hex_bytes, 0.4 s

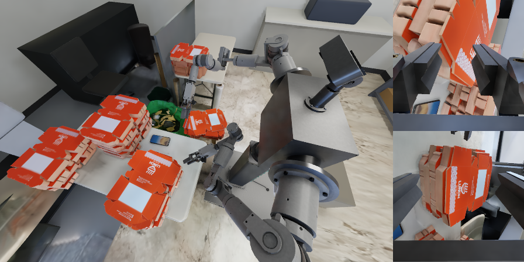R -78 655 501, -22 62 -75, -17 -78 -60, 72. L -62 813 277, -84 47 -26, -45 -88 -15, 32. Camera 1051, 0 85 53, 100 0 0

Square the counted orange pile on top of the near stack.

8008008008008008000007F87FA8007F87FC80C8ED
